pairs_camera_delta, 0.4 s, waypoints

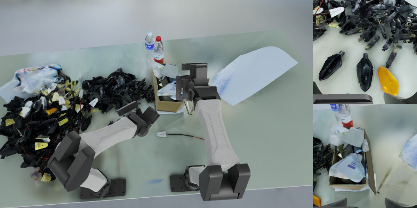R 142 -40 765, -3 -23 97, 100 -3 2, 74. L -116 121 853, -40 -10 91, 83 -47 31, 69. Camera 844, -2 -53 -85

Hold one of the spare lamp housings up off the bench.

R: position x=+0 y=+0 z=+0 | L: position x=-38 y=-31 z=+45 rotation rx=+0.1 ry=+0.9 rz=+0.5 grip=-8
